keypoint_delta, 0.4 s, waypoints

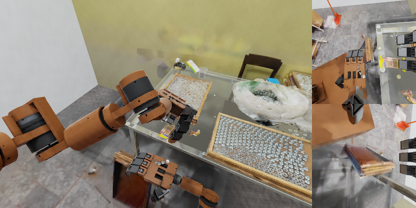R -34 820 278, 2 99 -13, 25 -13 -96, 114, tips -129 -30 147, -226 -161 108, -202 -193 105, -176 -221 95. L 44 500 381, -37 78 -51, -50 30 81, 115, tips -132 40 142, -208 171 108, -184 202 106, -152 224 100. Base. Camera 649, 0 67 74, 100 0 0

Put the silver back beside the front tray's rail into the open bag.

R500500500500500500500500500t500500500i500500500m501501500r501501501 L500500500502499496498501504t500499500i500500499m500500499r500500500 B498480495
